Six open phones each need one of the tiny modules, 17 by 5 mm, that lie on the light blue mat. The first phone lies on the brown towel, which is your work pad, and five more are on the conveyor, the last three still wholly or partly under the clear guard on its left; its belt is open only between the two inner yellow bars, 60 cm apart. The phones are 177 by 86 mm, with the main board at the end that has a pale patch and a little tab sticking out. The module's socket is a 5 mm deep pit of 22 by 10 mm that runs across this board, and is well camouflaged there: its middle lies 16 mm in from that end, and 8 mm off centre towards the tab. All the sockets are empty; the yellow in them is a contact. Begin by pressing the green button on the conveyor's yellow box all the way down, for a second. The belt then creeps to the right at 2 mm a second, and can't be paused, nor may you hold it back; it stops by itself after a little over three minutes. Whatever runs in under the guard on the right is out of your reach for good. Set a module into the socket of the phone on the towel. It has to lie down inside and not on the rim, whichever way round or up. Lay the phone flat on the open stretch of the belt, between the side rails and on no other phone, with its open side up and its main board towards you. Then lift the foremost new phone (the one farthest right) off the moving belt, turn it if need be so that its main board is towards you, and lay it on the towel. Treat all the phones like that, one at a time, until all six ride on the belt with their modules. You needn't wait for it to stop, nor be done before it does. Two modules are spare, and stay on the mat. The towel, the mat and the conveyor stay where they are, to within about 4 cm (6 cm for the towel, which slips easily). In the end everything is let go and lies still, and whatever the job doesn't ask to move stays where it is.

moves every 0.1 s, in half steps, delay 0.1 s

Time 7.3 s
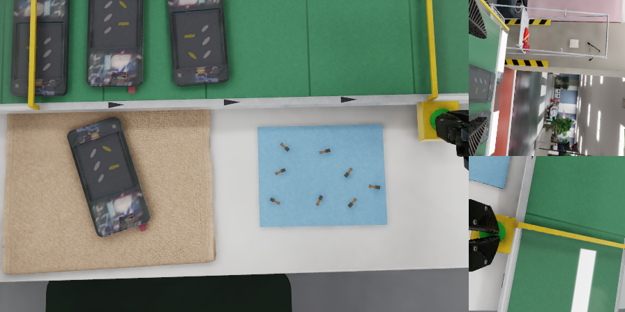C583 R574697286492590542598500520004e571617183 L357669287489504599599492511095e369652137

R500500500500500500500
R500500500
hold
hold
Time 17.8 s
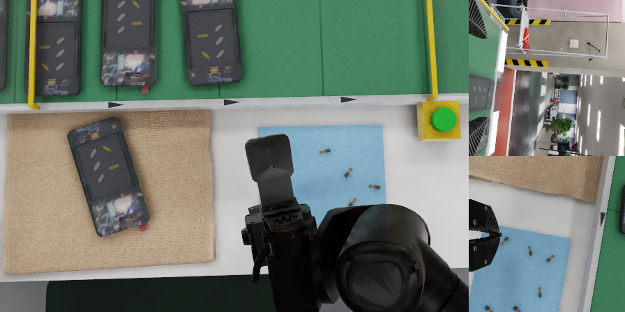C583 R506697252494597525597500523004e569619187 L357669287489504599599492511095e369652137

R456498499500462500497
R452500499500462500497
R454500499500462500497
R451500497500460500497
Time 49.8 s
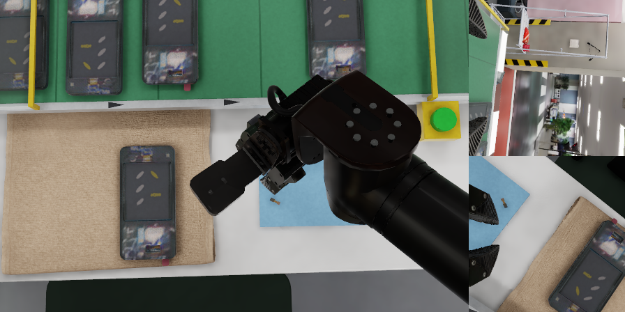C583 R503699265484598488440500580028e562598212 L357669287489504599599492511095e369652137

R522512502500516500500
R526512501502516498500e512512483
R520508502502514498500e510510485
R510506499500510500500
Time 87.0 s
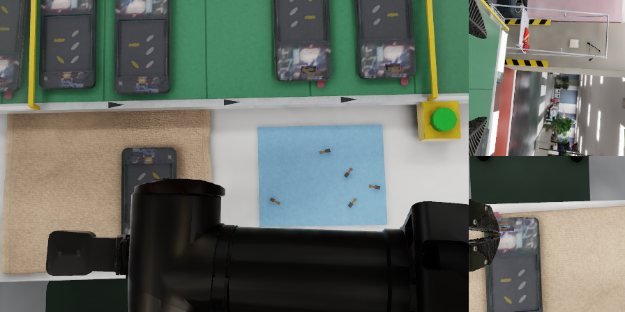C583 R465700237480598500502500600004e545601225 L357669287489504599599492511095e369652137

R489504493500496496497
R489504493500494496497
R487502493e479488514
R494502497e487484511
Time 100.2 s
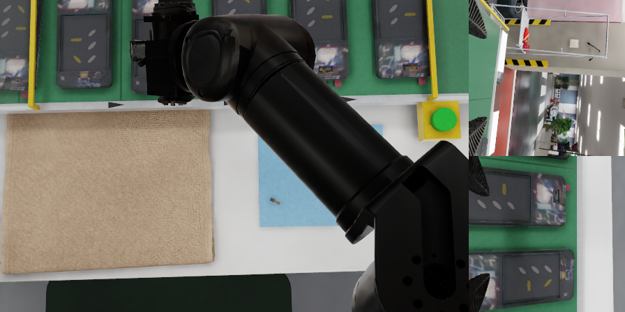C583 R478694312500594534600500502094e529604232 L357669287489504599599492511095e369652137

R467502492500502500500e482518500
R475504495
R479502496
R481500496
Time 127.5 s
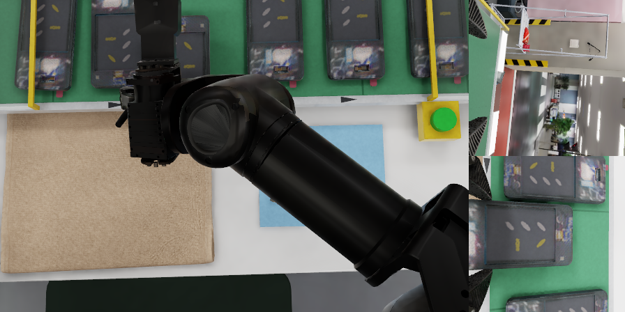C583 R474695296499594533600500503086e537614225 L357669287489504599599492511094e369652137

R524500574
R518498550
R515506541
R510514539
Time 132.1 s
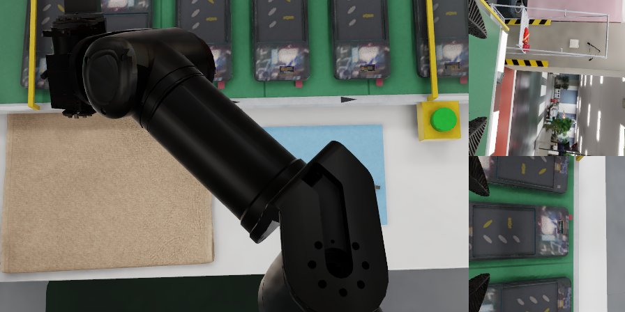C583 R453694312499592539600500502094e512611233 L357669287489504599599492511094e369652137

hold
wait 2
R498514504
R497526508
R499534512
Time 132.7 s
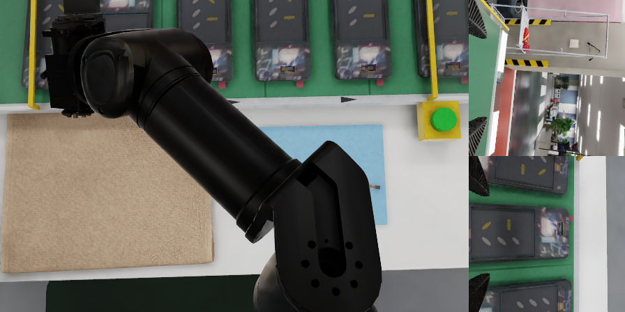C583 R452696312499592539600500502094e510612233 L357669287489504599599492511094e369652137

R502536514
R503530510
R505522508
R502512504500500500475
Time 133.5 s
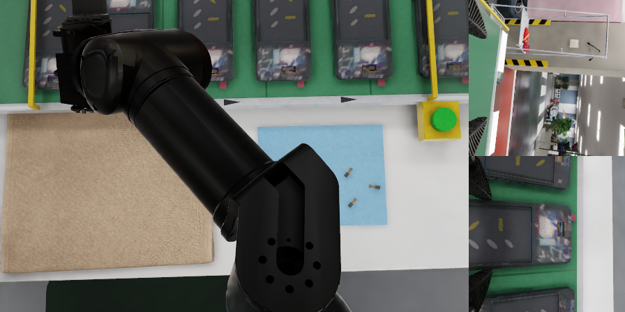C583 R452703315499592539600500502086e504612233 L357669287489504599599492511094e369652137

R498496500500498500485
R502480498
R502462496502496500490
R501450488502486502490
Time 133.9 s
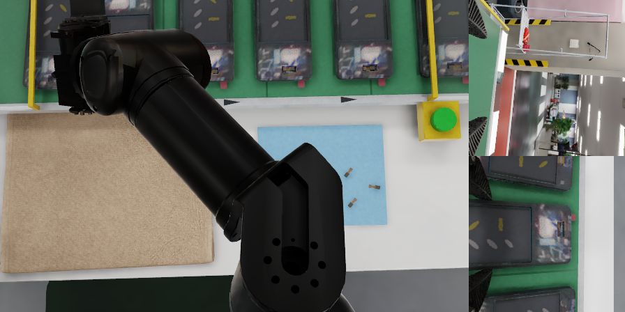C583 R453701314500592538600499503086e506612233 L357669287489504599599492511094e369652137

R500448478500478502490
R503460472500470502490
R500472468502464502490
R502486468502462500490
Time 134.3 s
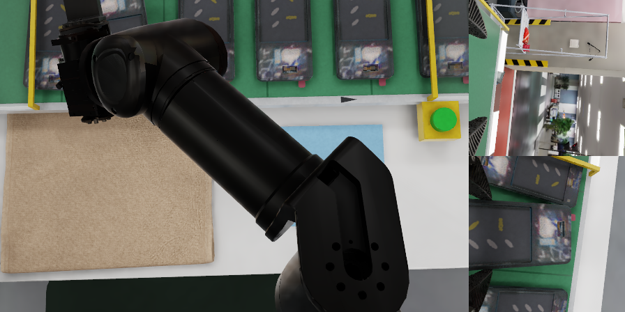C583 R453693309492592538598500520086e516609233 L357669287489504599599492511094e369652137

R503490470500460500490
R503492472500460500490
R507494475502462498490
R505496473502462498490
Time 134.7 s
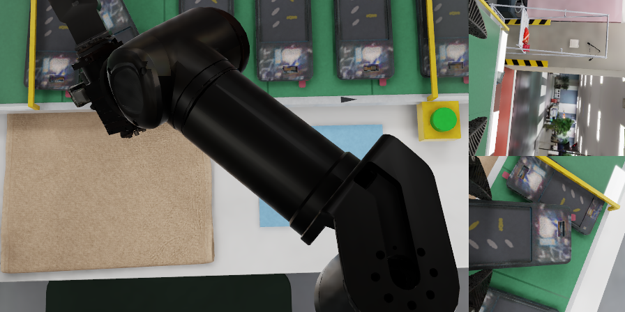C583 R453692302481592534588501547086e523605233 L357669287489504599599492511094e369652137

R503496472500462500490
R505496473500462500490
R505496473502462500490
R505496471502462500490
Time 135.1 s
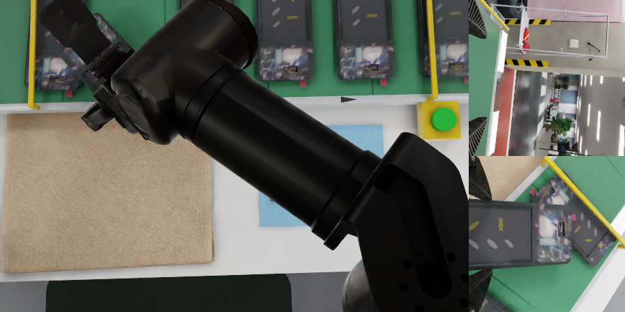C583 R454692296472592527571501570086e528601233 L357669287489504599599492511094e369652137

R505498469500460500490
R505496471500462498490
R507496473502462498490e520488496
R505496471502462500490e521490494
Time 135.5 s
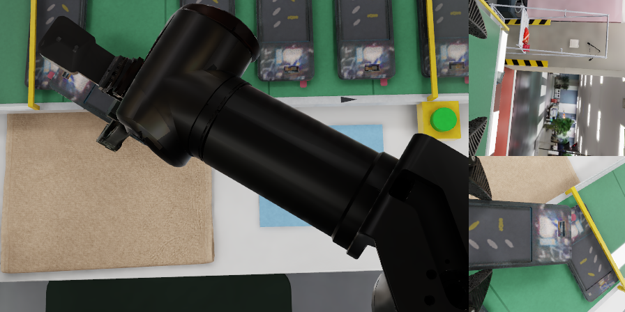C583 R455692290466592519549500587086e532597233 L357669287489504599599492511094e369652137

R505498469500462500490
R505500469500462500490
R505498473500462500490
R507500471500462500490
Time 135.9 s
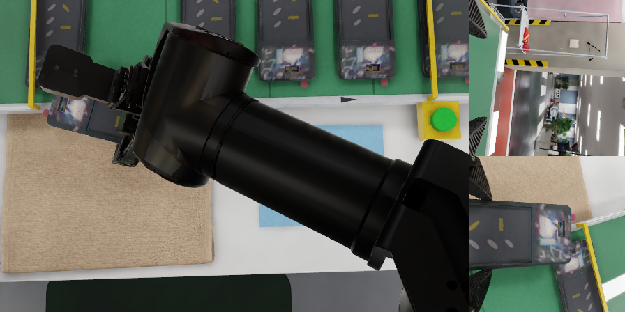C583 R455692284462592508522500597086e535594232 L357669287489504599599492511094e369652137

R507498471500462500490
R509498471500462498490
R507498473502462498490
R507498471500462500490
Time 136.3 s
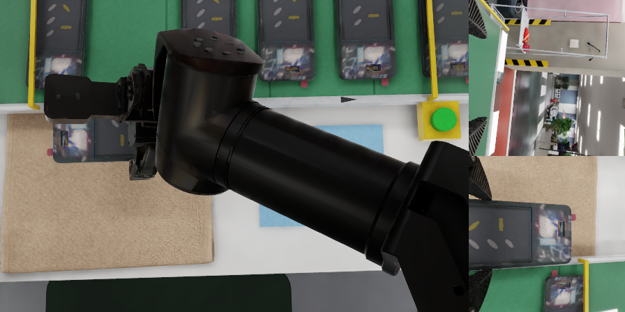C583 R456692278461592497494500600086e537591231 L357669287489504599599492511094e369652137

R509500471500462500490e509502495
R509500473500464500490e508506495
R505500471500464500490
R505500473500462500490
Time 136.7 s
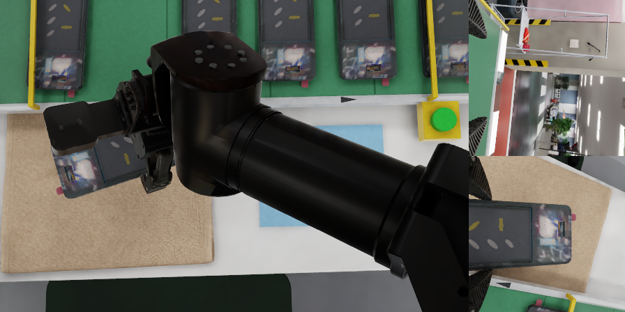C583 R457691271463592487466500594086e538591231 L357669287489504599599492511094e369652137

R507500475500462500490
R506500477500464500490
R508502477500464500490
R506508481502462498490
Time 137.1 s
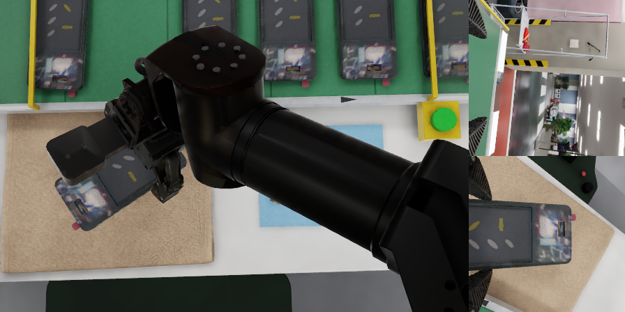C583 R458692265468592477441500581086e537591231 L357669287489504599599492511094e369652137

R504514485502462498490
R503520488500462498490
R505524493502464498490
R504526496502464498490
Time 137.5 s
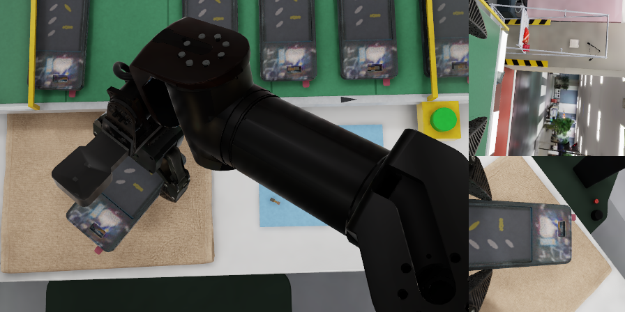C583 R458695262477593470421500561086e532594233 L357669287489504599599492511094e369652137

R503526494502464498490e464532506
R504526496502464498490e462534504
R501524494502464500490
R502524496502464500490
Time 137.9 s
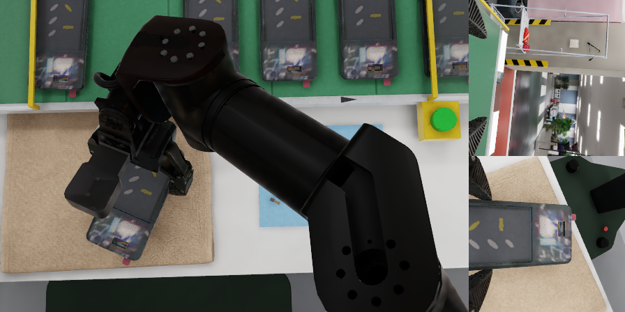C583 R459700260487593466407500537086e524599235 L357669287489504599599492511094e369652137

R503524494502464500490
R504526496502464500490
R504524496502468500490
R502516500502482498490
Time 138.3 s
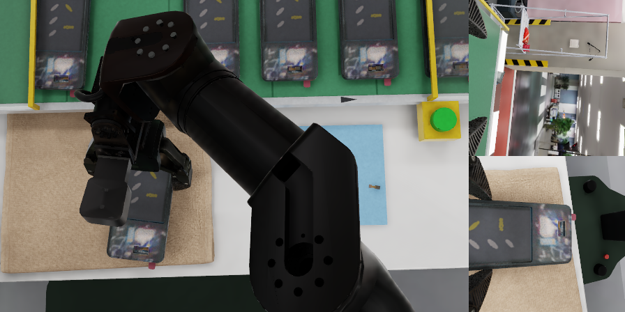C583 R460705258496594465401500510086e514604235 L357669287489504599599492511094e369652137

R502512500502490498490
R500514500500490500490e485524494
R500516498500490500490e483528492
R496512498
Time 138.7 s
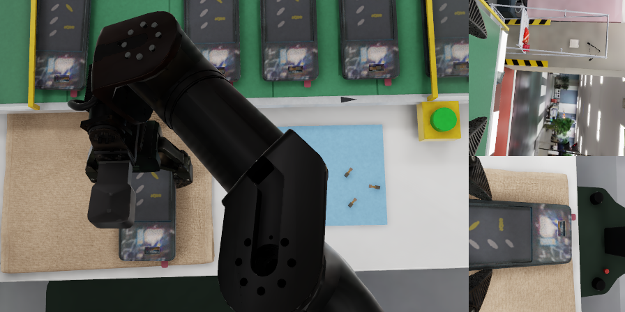C583 R460708258501594466400501500086e509607234 L357669287489504599599492511094e369652137

R496508500500498502490
R498510502
R500508502
R500504502500500500514
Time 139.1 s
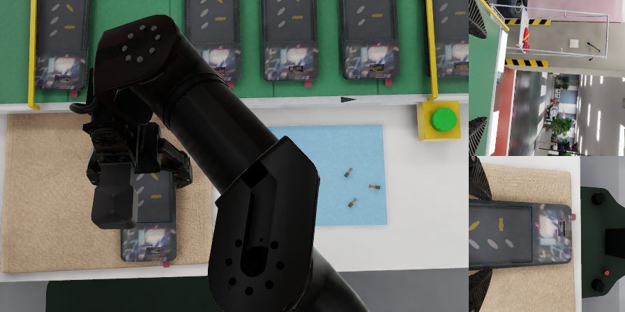C583 R460710258501594466400500498086e507610234 L357669287489504599599492511094e369652137

R500500502500500500509
R498500500500500500508
R500500500500500500505
hold
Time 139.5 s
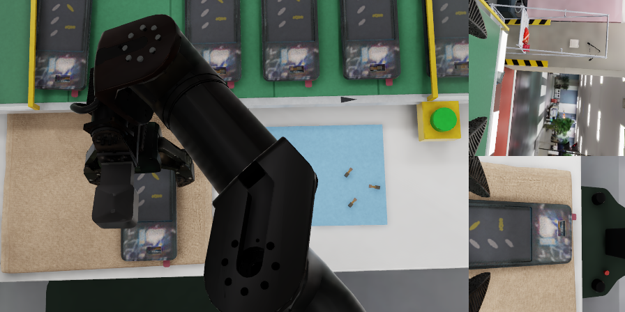C583 R460710258501594466400500498093e506610233 L357669287489504599599492511094e369652137

hold
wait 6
R508484499502502500500
R518470500
R542456499502510500500
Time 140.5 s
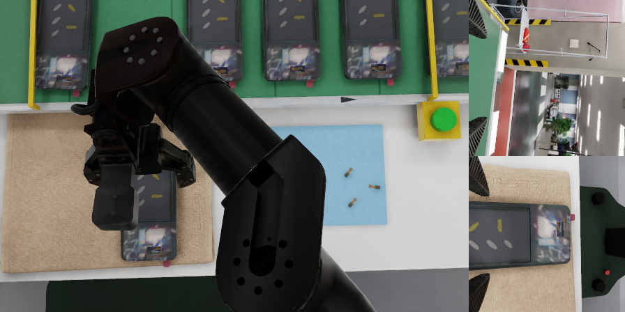C583 R461709257501594466400500499094e510609234 L357669287489504599599492511094e369652137

R560452495504516500500
R572460494504516500500
R567470490504514502500
R565478491504516500500e589486470
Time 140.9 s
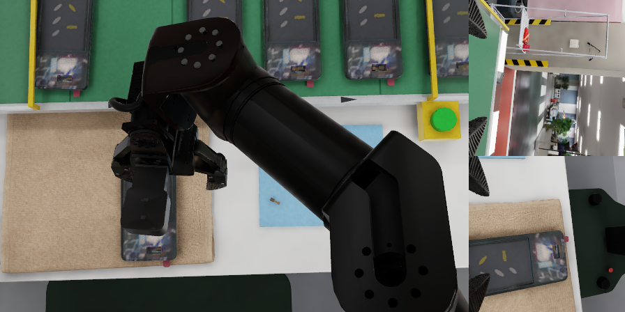C583 R474701257497595469401500510094e529601233 L357669287489504599599492511094e369652137

R542486495502508500500e554498478
R536490494502508502485
R553490492504514500485
R576490496506518499487
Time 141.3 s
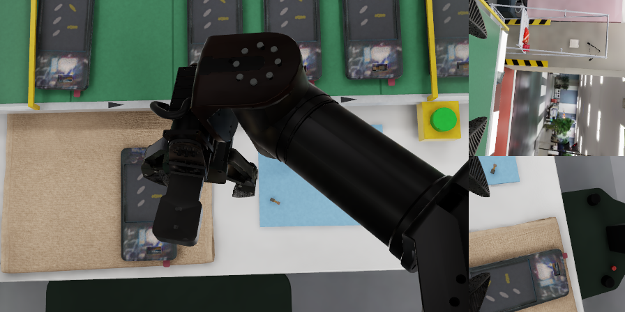C583 R484698256495596471402500519090e542599228 L357669287489504599599492511094e369652137

R542492495502510500493
R542496495502510500477
R556498494504514500479
R576500496504518498482
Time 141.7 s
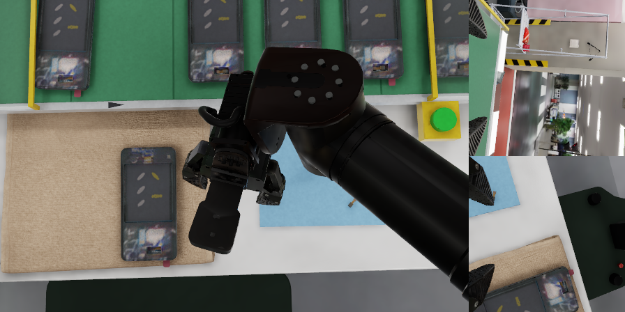C583 R495697255492596474404500529071e552597222 L357669287489504599599492511094e369652137

R542498495502510500492
R542500497504510500478
R558500496504514500479
R576500496504520498483
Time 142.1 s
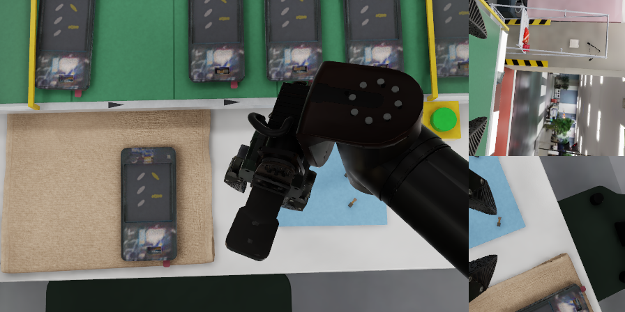C583 R507697255491597477407500538049e560595215 L357669287489504599599492511094e369652137

R542500497502512498493
R542504495502510498487e523506471
R556508496504514500488e528506461
R576514494504518498491
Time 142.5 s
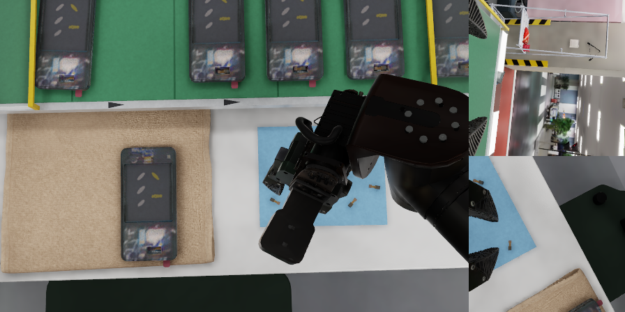C583 R518698254490598481412500547033e566595208 L357669287489504599599492511094e369652137

R542508495502510498500
R536510496502510500500
R542514497502510500500
R550514494502512498500
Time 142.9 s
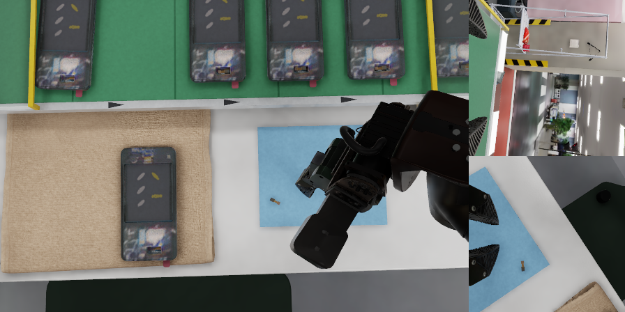C583 R528700254489598483416500554028e570595202 L357669287489504599599492511094e369652137

R538512496502510498500
R528510497502506498500
R522508498500504498500
R520506498500506500500
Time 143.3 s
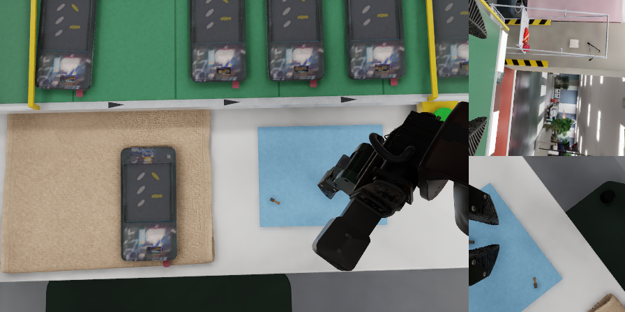C583 R535702253490598485419500559028e572595199 L357669287489504599599492511094e369652137

R518506498
R518506496500504500500
R516506496
R516506496502504498500
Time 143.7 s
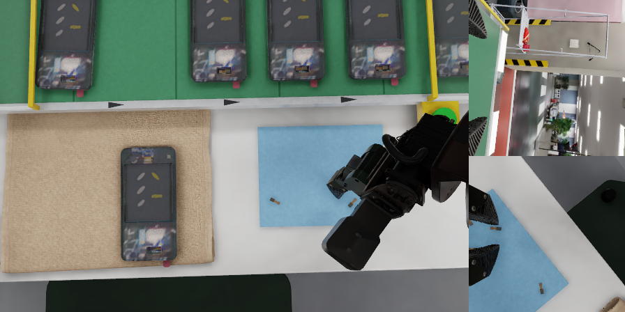C583 R538703253489598486421500561028e572595198 L357669287489504599599492511094e369652137

R514506498
R506504497
hold
hold
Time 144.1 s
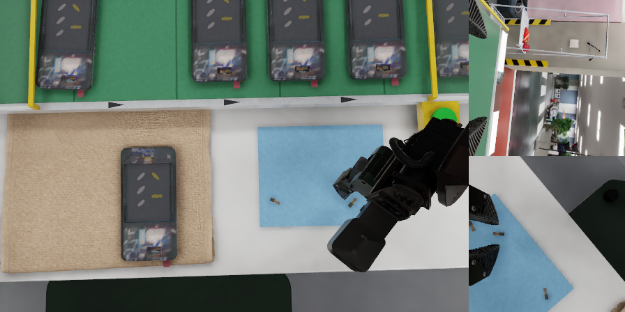C583 R540704253490599487422500563028e573595197 L357669287489504599599492511094e369652137

hold
R502508498500504500491
R502514498500508500491
R502512498498506500493
R500510498498504500492
R498512500500504500494
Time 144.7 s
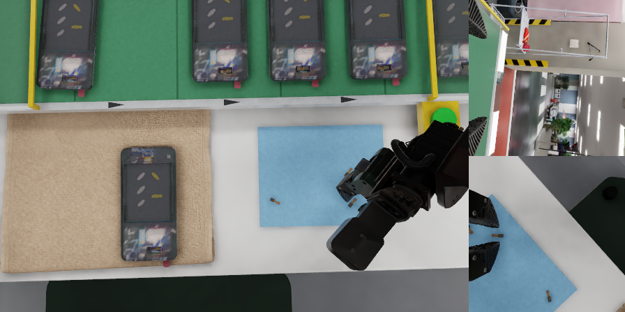C583 R540706253489599487424500565019e573595197 L357669287489504599599492511094e369652137

R498512498
R498510498
R498510500
R500506500500502500485
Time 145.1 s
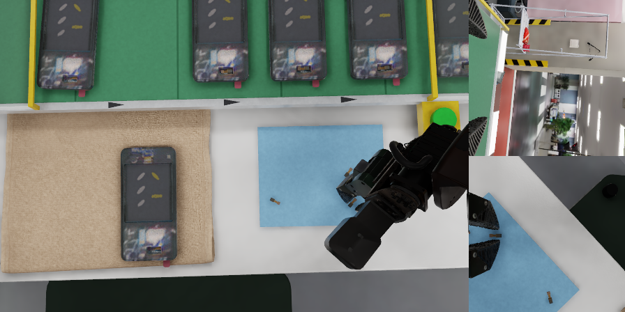C583 R540708253489599487425500567015e572596198 L357669287489504599599492511094e369652137

R500502500500502500485
R498500500500500500491
hold
hold
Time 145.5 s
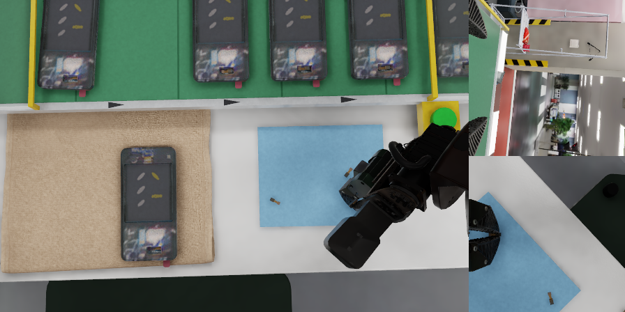C583 R540709253489599487426500567004e572596198 L357669287489504599599492511094e369652137

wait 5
R488488497498504502497
R475476495498508502497
R459466493496512504497
R442462488497516506497
R453470491498512504497
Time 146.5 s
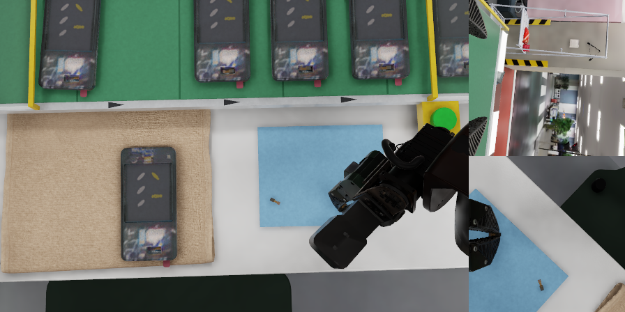C583 R534704251486598485431501572004e573595196 L357669287489504599599492511094e369652137

R451478489498512504497
R440480489496518504497
R432480483496518504497
R432484483498518504497
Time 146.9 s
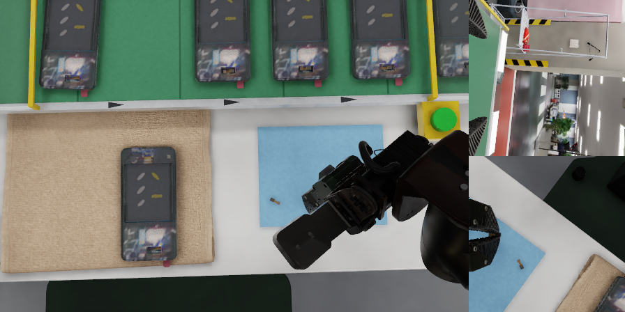C583 R522700248481597485440500580004e574594195 L357669287489504599599492511094e369652137

R430488482500518502497
R430492482500518502497
R426494482498516502497
R428498482500518502497
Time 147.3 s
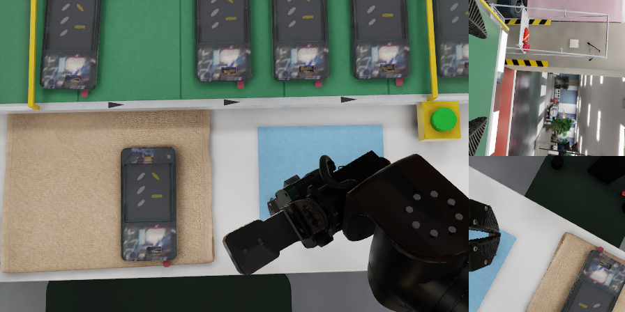C583 R509698245478597488453500588004e574595196 L357669287489504599599492511094e369652137

R426498484500518502497e486526518
R427498480500518500497e480530522
R424496482500518502497
R425498480500516502497
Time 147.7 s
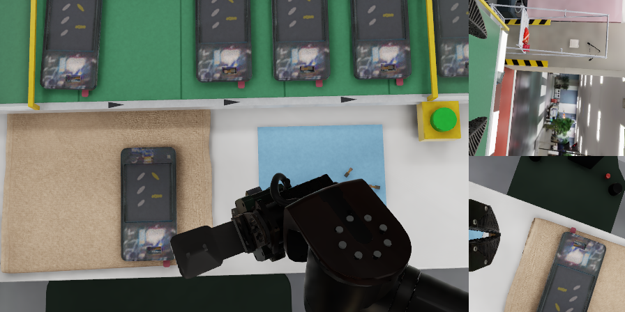C583 R495698242476597491467500594004e570599200 L357669287489504599599492511094e369652137

R428500484502518500497
R426502482502518498497
R426502482500518498497
R432504483500516496497
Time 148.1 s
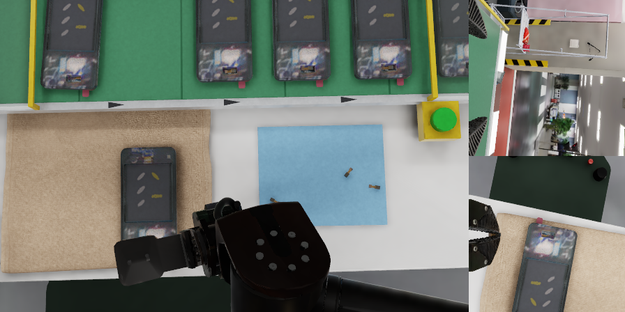C583 R480699238477597495480500598004e562606208 L357669287489504599599492511094e369652137

R442504488502514496497
R453504491502510498497
R463504492502508498497
R473502495500508498497
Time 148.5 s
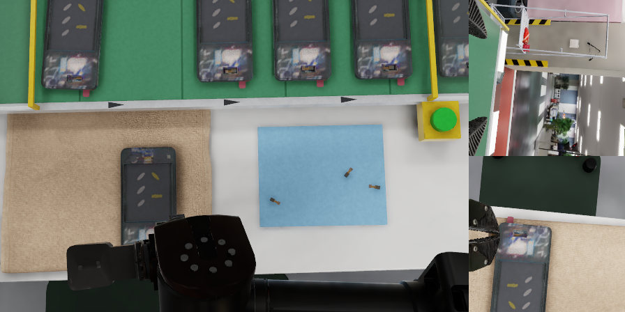C583 R470700236480598498490500599004e552615214 L357669287489504599599492511094e369652137

R477502496500506498497
R482504502502506498497
R482504498
R484504498500504498497
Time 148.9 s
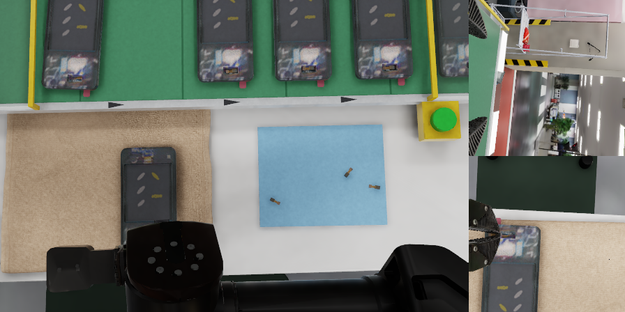C583 R466700235481598499494500600004e546620216 L357669287489504599599492511094e369652137

R486502500500506498497
R484502500
R490502501500504498497
R494502503e491490513
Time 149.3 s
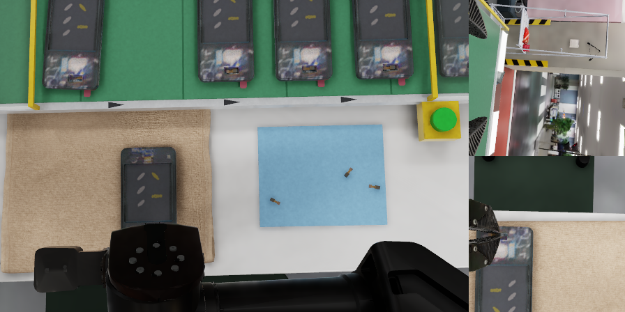C583 R463701233482598499496501600004e542622217 L357669287489504599599492511094e369652137

R499498510
R501500506
R500500504
R500500504
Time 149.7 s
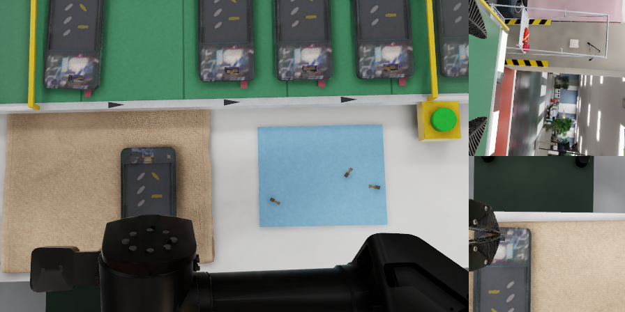C583 R462701234483599499497500600004e541621218 L357669287489504599599492511094e369652137

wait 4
R500504504
R500508504
R500510504
R500512502
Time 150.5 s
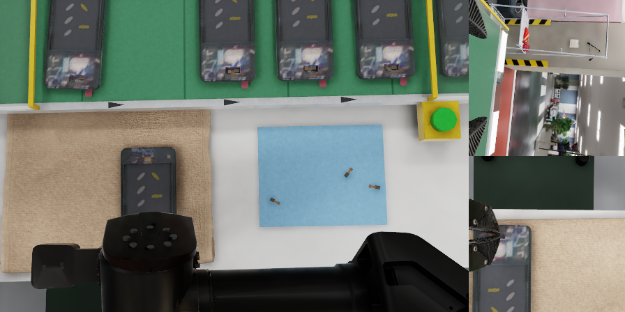C583 R462702235483599499497500600004e541621219 L357669287489504599599492511094e369652137

R500510502
R500508500e503486508
R500504500e503486508
R502500504
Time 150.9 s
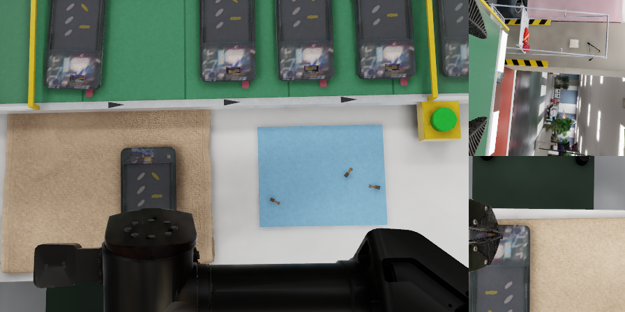C583 R462704235483599499497500600004e541620219 L357669287489504599599492511094e369652137

hold
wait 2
R500500500500500502514
R500500500500500502508
R502500498500500500505
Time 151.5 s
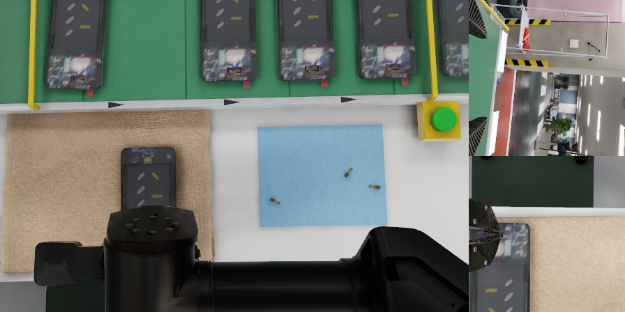C583 R462704235483598500497500600008e541620220 L357669287489504599599492511094e369652137

hold
hold
hold
R498494500500502502500
R498488502
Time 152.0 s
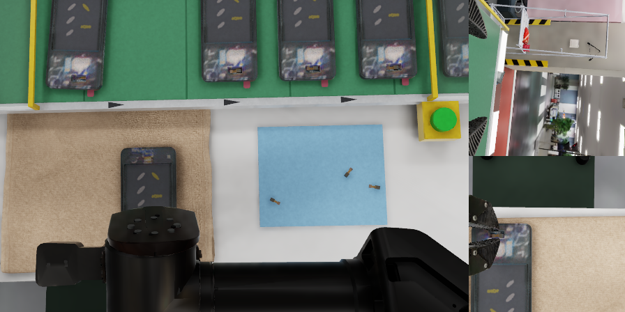C583 R462704235482598500497500600011e542620219 L357669287489504599599492511094e369652137

R500484504501510508513
R501484506500516514513
R501486508500522518526e543504467
R497486512502526522520e546504461
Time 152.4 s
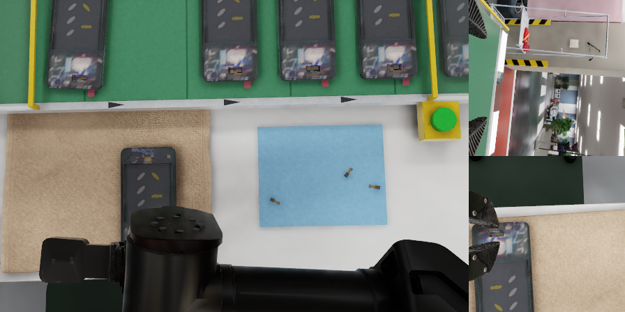C583 R462701235475597501505500600023e545622215 L357669287489504599599492511094e369652137

R500490514502530518526
R501494510502532514518
R497496506501534510519
R501500508500536504512e490544465
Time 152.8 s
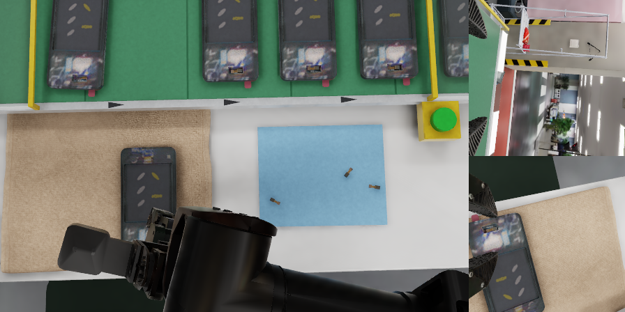C583 R461699238465593510526499596050e550627207 L357669287489504599599492511094e369652137

R497500506498538504515e479542472
R501502510498538502510
R501504506498538500514
R499504506498538500510
